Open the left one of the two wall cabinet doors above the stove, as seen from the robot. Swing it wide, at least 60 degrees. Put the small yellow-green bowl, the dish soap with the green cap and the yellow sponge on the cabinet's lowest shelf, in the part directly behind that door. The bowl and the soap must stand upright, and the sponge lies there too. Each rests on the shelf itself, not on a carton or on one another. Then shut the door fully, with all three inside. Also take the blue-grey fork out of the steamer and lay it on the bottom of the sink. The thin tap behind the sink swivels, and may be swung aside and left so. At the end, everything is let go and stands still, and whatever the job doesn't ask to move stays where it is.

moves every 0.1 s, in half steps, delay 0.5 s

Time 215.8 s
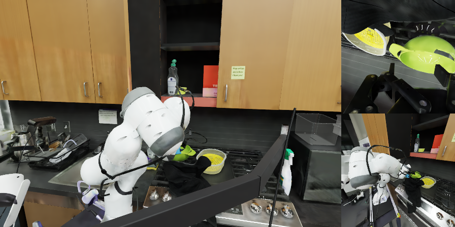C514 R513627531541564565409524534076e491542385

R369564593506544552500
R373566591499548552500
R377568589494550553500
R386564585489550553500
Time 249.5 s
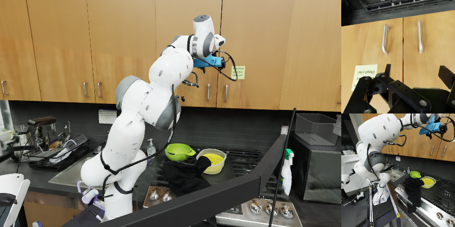C514 R562509528531568567409501541088e484530398

R503498502
R504498501
R506498499
R506498499
R506498499
R504498501
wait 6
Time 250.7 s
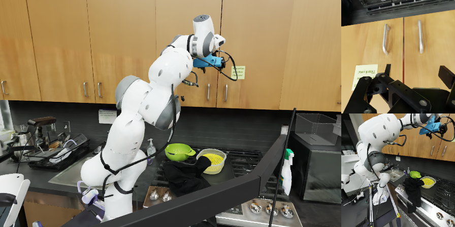C514 R562509528531568567409501542088e484530399

hold
hold
hold
hold
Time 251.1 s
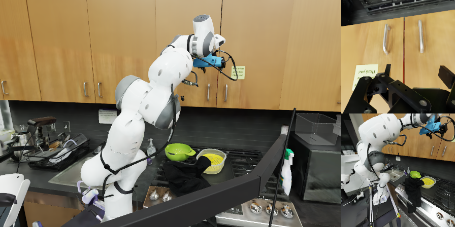C514 R562509528531568567409501542088e484530399

hold
hold
hold
hold
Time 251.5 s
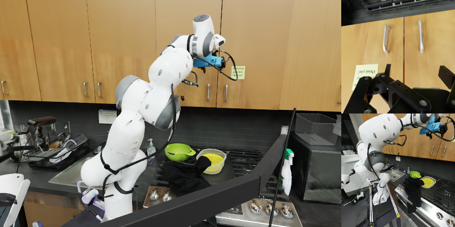C514 R562509528531568567409501542088e484530399

hold
hold
hold
hold
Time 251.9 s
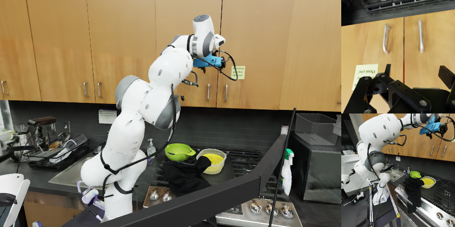C514 R562509528531568567409501542088e484530399

done
